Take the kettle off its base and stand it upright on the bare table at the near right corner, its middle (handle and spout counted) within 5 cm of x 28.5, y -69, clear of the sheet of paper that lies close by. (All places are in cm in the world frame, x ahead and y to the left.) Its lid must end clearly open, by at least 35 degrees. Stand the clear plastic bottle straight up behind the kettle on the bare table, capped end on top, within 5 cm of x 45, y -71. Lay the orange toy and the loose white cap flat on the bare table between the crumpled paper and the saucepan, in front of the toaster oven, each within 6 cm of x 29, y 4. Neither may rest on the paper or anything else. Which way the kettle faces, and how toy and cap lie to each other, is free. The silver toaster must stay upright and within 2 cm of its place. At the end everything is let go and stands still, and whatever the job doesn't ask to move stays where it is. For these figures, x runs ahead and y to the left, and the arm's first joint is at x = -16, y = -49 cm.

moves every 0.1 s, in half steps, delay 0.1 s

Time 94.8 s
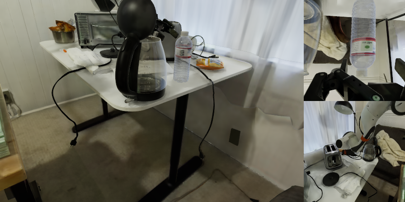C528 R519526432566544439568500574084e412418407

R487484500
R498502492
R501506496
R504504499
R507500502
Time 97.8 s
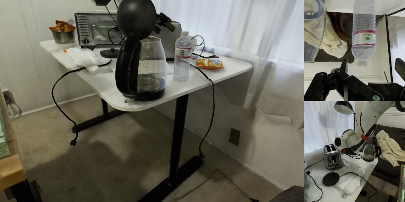C528 R517522433566544439568500573084e410415406

done
